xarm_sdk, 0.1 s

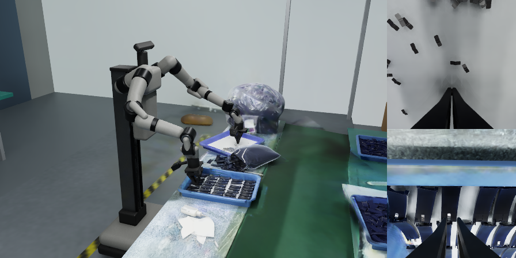R 434 -360 38, 14 2 -99, -6 100 1, 11. L 497 254 21, 1 0 -100, -100 9 -1, 2. Camera 906 -1720 836, -32 88 -34, 94 34 0
right.set_servo_cartesian([434.0, -360.5, 37.8, 179.2, 8.1, -176.7])
right.set_gripper_position(105)
left.set_servo_cartesian([497.5, 254.0, 20.9, -179.6, 0.1, -95.3])
left.set_gripper_position(16)

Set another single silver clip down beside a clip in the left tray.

right.set_servo_cartesian([437.3, -349.3, 78.1, 180.4, 8.1, -175.2])
right.set_gripper_position(112)
left.set_servo_cartesian([495.2, 254.5, 25.2, -180.1, 0.2, -95.3])
left.set_gripper_position(3)
